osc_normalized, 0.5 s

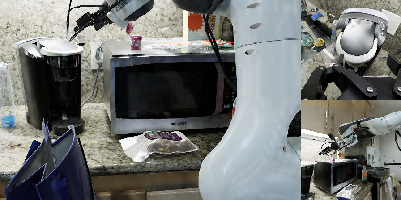R 814 155 369, 70 49 -52, 57 -82 0, 79. Camera -431 351 536, 90 -30 -31, -31 -95 1

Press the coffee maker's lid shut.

[-0.003, -0.002, 0.002, 0.000, 0.000, 0.000, -0.82]
